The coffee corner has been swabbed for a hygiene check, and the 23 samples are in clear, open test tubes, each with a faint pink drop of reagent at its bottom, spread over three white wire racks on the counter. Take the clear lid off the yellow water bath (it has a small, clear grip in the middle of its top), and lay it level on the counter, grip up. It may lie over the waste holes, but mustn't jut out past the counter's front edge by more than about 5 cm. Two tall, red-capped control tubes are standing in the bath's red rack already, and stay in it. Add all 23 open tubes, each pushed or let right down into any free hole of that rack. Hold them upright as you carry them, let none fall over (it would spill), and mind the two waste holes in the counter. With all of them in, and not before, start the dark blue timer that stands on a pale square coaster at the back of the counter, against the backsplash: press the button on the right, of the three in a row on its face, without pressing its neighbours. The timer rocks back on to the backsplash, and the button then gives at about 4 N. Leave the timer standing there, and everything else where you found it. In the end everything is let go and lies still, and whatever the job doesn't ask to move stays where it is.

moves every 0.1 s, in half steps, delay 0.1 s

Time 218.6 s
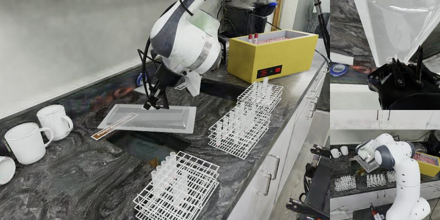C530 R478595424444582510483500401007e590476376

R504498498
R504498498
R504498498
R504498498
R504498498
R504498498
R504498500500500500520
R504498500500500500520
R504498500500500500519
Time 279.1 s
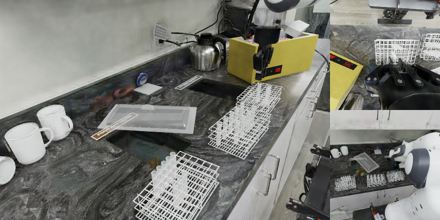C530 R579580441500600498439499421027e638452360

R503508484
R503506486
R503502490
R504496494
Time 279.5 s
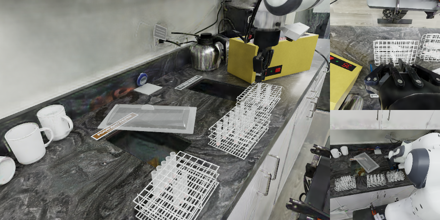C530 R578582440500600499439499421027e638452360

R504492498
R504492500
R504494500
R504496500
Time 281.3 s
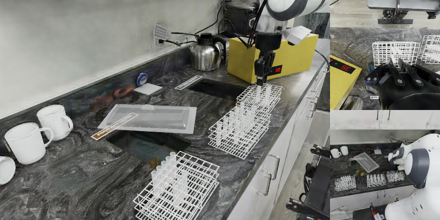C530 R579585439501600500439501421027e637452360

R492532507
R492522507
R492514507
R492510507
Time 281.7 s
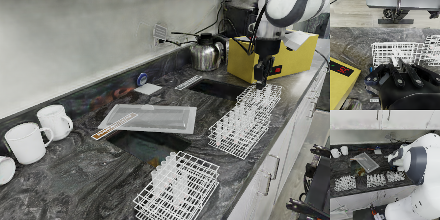C530 R580588439501600500439501421027e635453362

R492508507
R492508505
R494506502
R494504502
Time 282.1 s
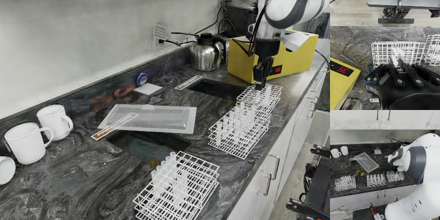C530 R579589439501600501438501421027e635453363

R494502502
R496498502
R496498502
R496496502
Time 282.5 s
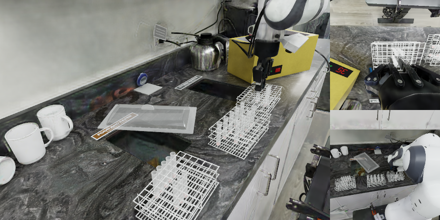C530 R579590439500600500439501421027e634453363

hold
hold
hold
hold
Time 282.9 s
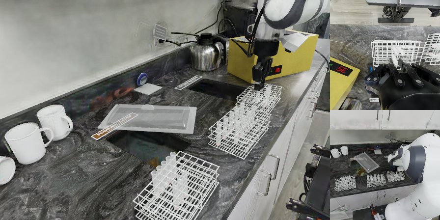C530 R579589440500600501439501421027e634453363

hold
R500500498498498500473
R500500498498498500473
R502500498498500500476
R502500498500500498486
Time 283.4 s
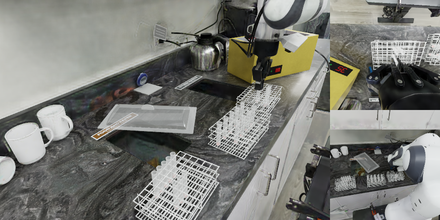C530 R578590440500600500439500421013e634453363

R502500498500500498488
R502500498500500498488
R502500500500500500488
hold
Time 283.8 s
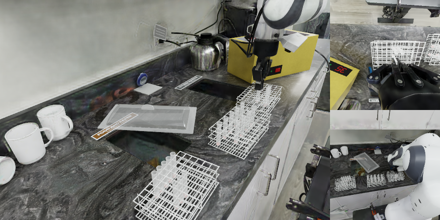C530 R578590440500600500439500420011e634453363

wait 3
R506482502
R510464503
R512444503
R512428503
R512418501
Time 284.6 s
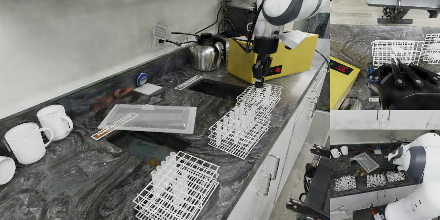C530 R578587440500600499439499421011e635453362

R512416499
R514416499
R514418499
R516400501
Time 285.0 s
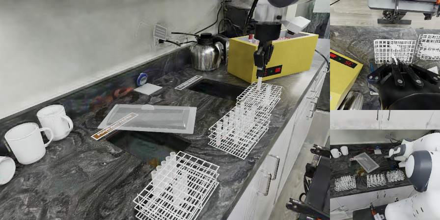C530 R578576440500600499440499420011e640452357

R516382505
R535370542504510498490
R556368576504516498490
R579384612504524498490
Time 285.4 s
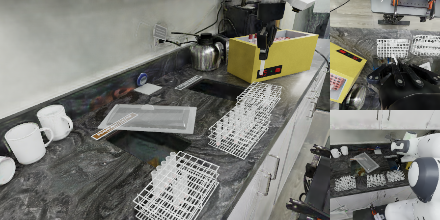C530 R579560442499600499439499421011e645452352

R588402636502528498490
R591420650502528498490
R588432658500526496490
R587450666500526494490
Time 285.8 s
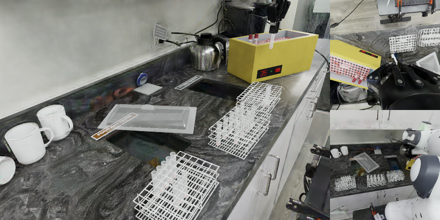C530 R592544460498600501428499430011e646452354

R585464672498526494490
R585482676498528496490
R585492678496528498490
R586500680496528498490
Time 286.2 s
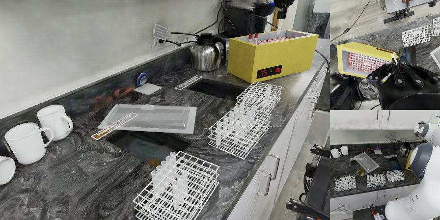C530 R607537483500600501419501442011e639454367

R586500682498528498490
R583502678498528498490
R579502673498526498490
R565526646498520500490
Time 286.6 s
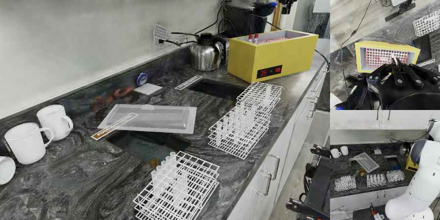C530 R621537506500600500411500455011e633461386

R551550623500514500490
R530566584500508498490
R516570553
R505558534
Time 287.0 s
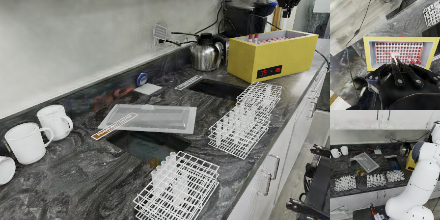C530 R628545521501600499407500462011e630470401

R502544524
R503530520
R503524516506500504490
R503520514504500504490
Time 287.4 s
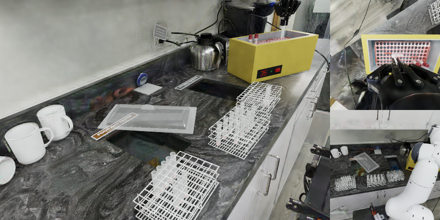C530 R628552523502600498407501462011e629474404

R503520510504500504490
R503518510504500504490
R505516510506500504490
R505512510506500504490
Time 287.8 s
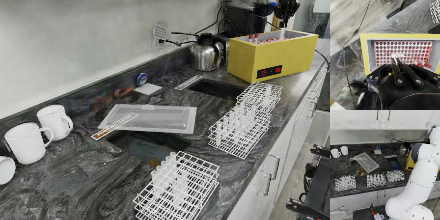C530 R628554523502600497407501462011e629474405

R505508508504500504490
R502506506504500504490
R502504506504500504490
R502504506504502504490
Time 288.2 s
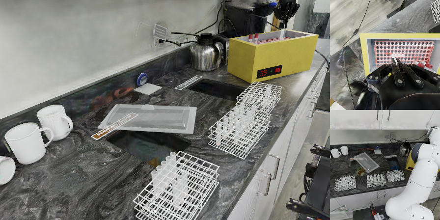C530 R628555523502600498407501462011e629474405

R502504504
R504502502
hold
hold
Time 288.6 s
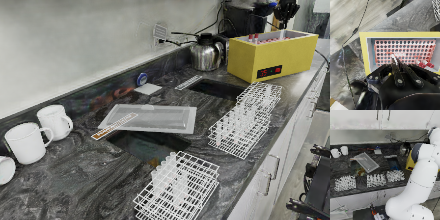C530 R629556524501600499407501463011e629474405

R498496498
R496496496
R496496496
R496496496
R498496496
hold
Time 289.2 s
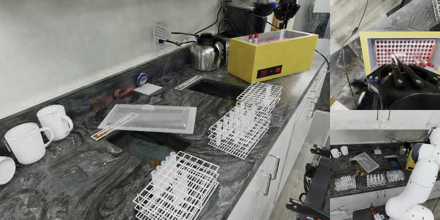C530 R629556525501600500407500463011e629474405

hold
hold
hold
hold
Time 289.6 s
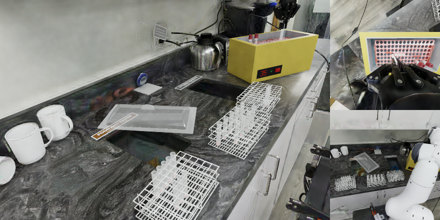C530 R629556524500600500407500463011e629474405

hold
R502502500
R502504500
R502508500
R500510502
R500512502
R500512504
R500514504
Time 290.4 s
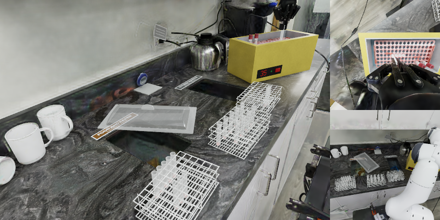C530 R629557524500600499407500463011e629474405

R500516504
R502520504
R502522504
R502518504
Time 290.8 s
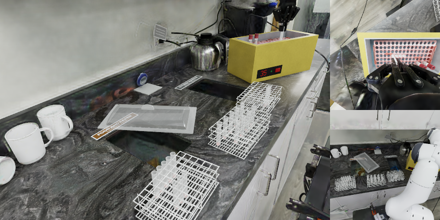C530 R628558524500600499407500463011e629474405

R502518504
R500520504
R500520504
R500524504
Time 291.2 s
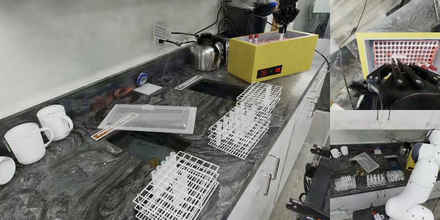C530 R629560523500600500407500463011e629474405

R500526504
R500524504
R500526506
R500526506
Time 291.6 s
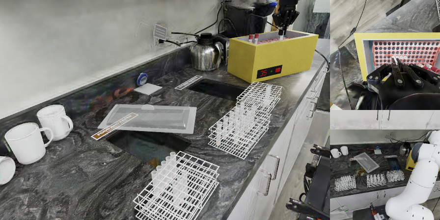C530 R629563523500600500407500463011e629474405

R500526506
R501528508
R501528508
R501528508
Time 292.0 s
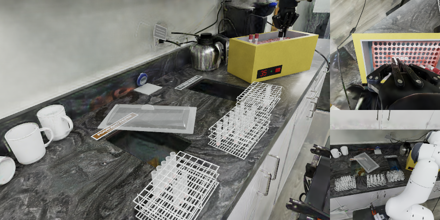C530 R629565523500600500407500463011e629474405

R501522510
R501518510
R501514510
R501512510
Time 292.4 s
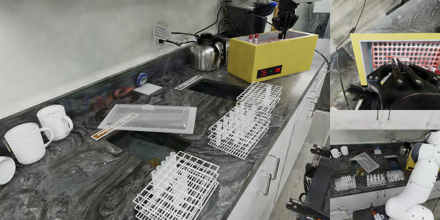C530 R629567522500600500407500463011e629474405

R501512510
R499512510
R501510510
R501506510
R501502510
R501498510
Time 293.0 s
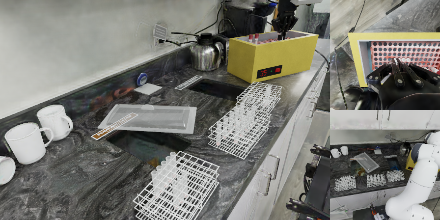C530 R628568523500600499407500463011e628475406

R501496508
R502496506
R502496504
R502498502
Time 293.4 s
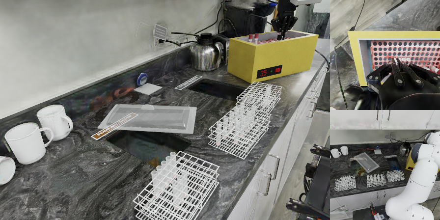C530 R628568524500600500407500463011e628475406

hold
hold
hold
R500498496
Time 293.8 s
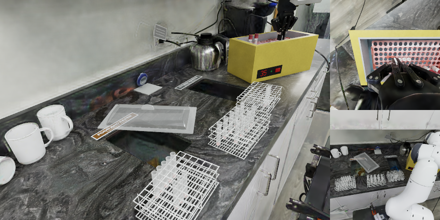C530 R629568524500600500407500463011e628476406

R500498496
R500498496
R500500496
hold
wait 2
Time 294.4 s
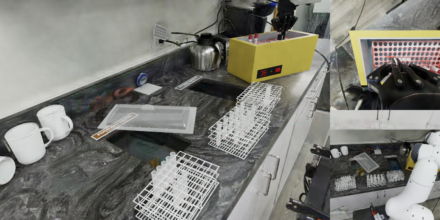C530 R629568524500600500407500463011e628476406

hold
R500500498500498500515
R500500498500498500515
R500500498500500500515
R500500498500500500507
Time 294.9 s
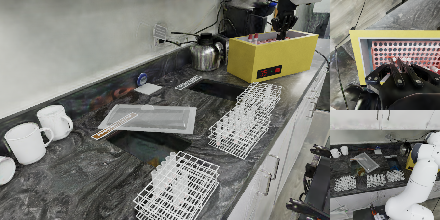C530 R629568524500600500407500462023e628476406

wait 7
R500474498
R500448498
R491406481500502500500
R481370461502506500500
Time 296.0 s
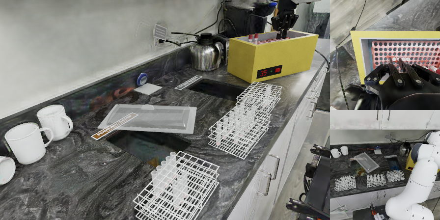C530 R629566524500600499407500462026e628475405

R457384413502526500500
R442412368502548498500
R427450327500560498500
R421478301500562498500
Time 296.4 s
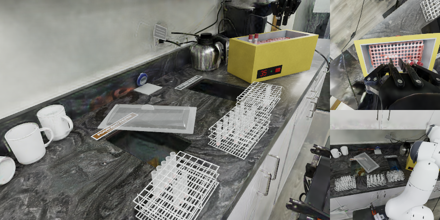C530 R622550515500600500403500474026e629467395

R421494295502566500500
R422502293504568500500
R425516295506556502500
R423530299508544501500
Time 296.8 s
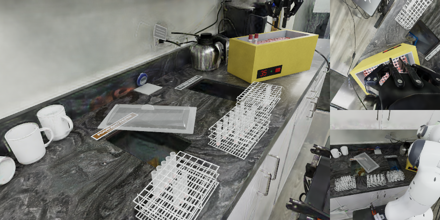C530 R609548489501600496400501506026e634456376

R425546305508536501500
R428560311510534501500
R431564321510548499500
R435566328510562499500
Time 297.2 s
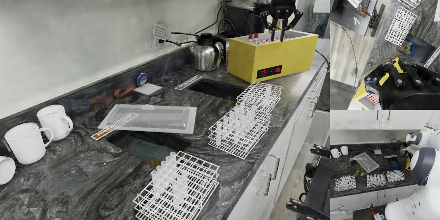C530 R596556461500600495403501526026e643452360

R445566352510566497500
R455566375510566497500
R474566416510546499500
R486568447510528499500
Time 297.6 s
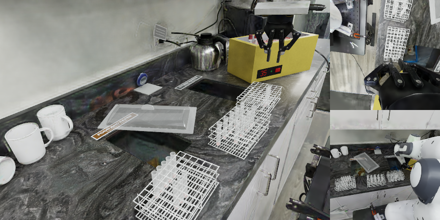C530 R587567440501600495415503553026e647452351

R494562472510514501500
R497554488508508501500
R496544496508506499500
R494536500506504500500
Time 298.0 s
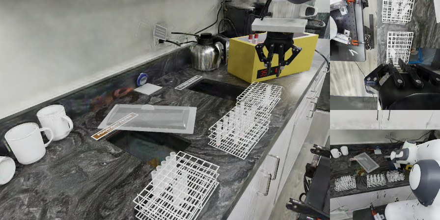C530 R586576434500600497419502559026e647452350

R494530502506504500500
R492524505506504500500
R492518505506504500500
R492516503
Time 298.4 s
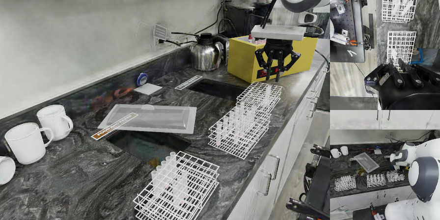C530 R586580434500600498420501560026e645452352

R494510502
R494508502
R494504502
R494504502
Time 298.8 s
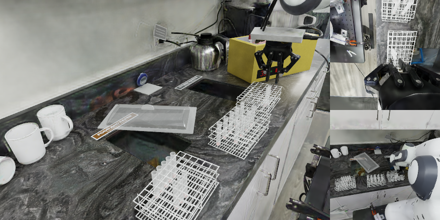C530 R586581434500600498420502560026e644452353

R494504502
R494504502
R496504500
hold
hold
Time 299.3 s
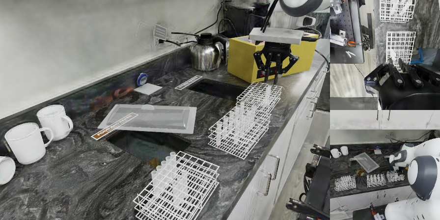C530 R585581434499600499421500561026e644452353

R504500506
R504498504
R502498504
hold
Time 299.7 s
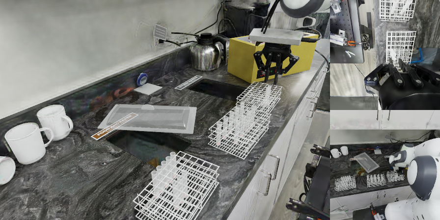C530 R585582434500600500421500561026e644452353

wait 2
R500508500
R500516500
R500526500
R500534500
R502538500
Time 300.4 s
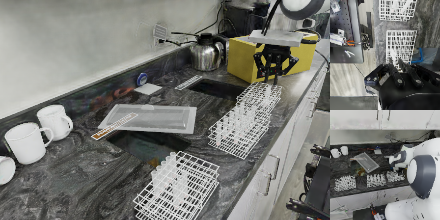C530 R585583435500600500421500561026e643452354

R502538500
R500530500
R500524500
R500514500
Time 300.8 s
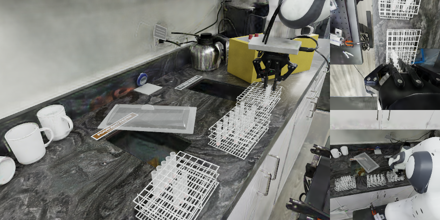C530 R586588435501600500421500561026e640452357

R500508498
R500504498
hold
hold
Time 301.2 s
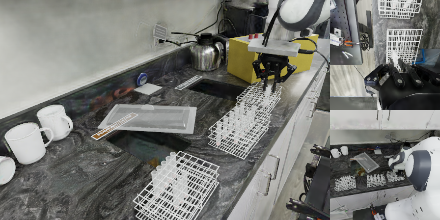C530 R586589435501600500421500561026e639452358

R500502498498498502473
R500502498498498502473
R500502498498498502477
R500500498498498502486
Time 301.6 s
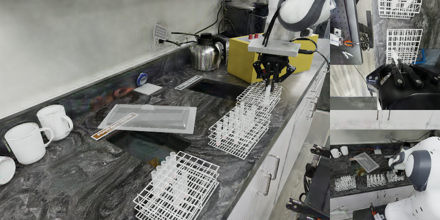C530 R586589435501600500421500561013e639452358

R500500498498498502488
R500500498498498500488
R502500500500500500488
R502500500
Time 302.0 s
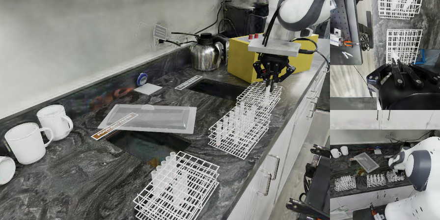C530 R585589435500600500421500561011e640452358

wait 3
R504482500
R508464499
R508444499
R508426497
R506412498
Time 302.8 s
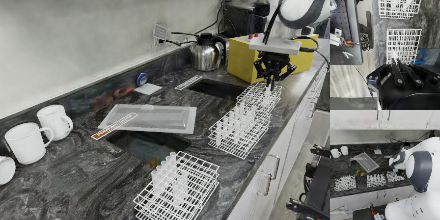C530 R586587435500600500421500561011e641452356

R506408500
R506406500
R506408502
R508388505
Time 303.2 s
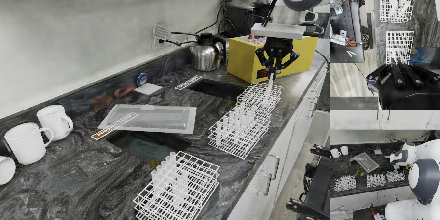C530 R586577434499600500421499561011e647452350

R511366509
R526362554500492496490
R543364595502484496490
R562386636502478496490
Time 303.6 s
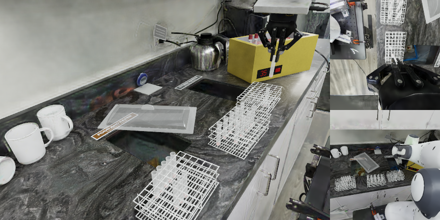C530 R586561437498600500420498560011e651452345

R576408659500474494490
R583424668499456492490
R585432672497440490490
R585442674497430488490
